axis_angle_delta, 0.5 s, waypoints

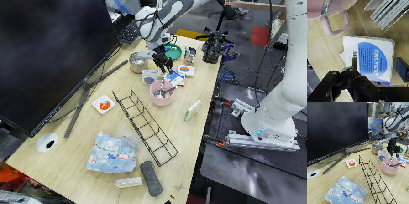R 502 -142 55, -49 10 -87, 78 -40 -48, 63. Camera 320 497 684, 23 -53 -82, -92 -39 0

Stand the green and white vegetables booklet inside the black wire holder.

position: 0.6 0.7 2.5; rotation: -0.18 -0.98 0.02 9.8; gripper: 6.6
